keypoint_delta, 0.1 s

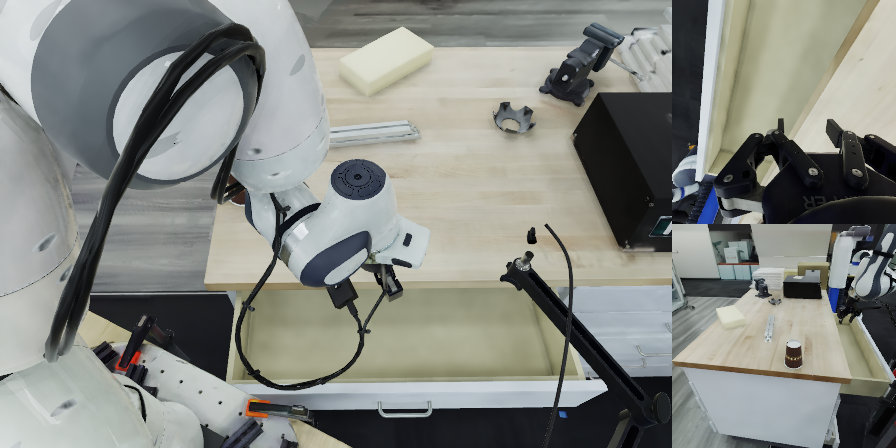R 90 764 398, 18 98 9, -38 -2 92, 61. Camera 831, 0 82 57, 100 0 0

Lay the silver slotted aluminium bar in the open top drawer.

R481481577494501487497500508
